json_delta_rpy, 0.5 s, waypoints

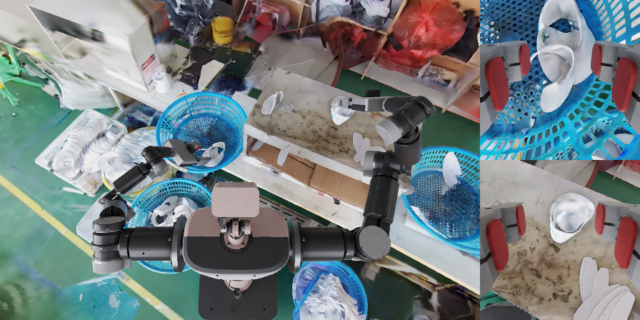R 545 -462 197, 67 0 -74, 0 -100 0, 93. L 572 195 -270, 44 -42 -79, -81 -58 -13, 81. Camera -165 -9 1028, 47 0 -88, 0 -100 0

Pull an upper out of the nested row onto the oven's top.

{"right": {"position": {"x": 0.0, "y": 0.0, "z": -0.2}, "rotation": {"roll": 0.0, "pitch": 0.1, "yaw": 0.0}, "grip": 0.74}, "left": {"position": {"x": -2.7, "y": -0.7, "z": -20.3}, "rotation": {"roll": -0.1, "pitch": 0.0, "yaw": -1.1}, "grip": 0.45}}
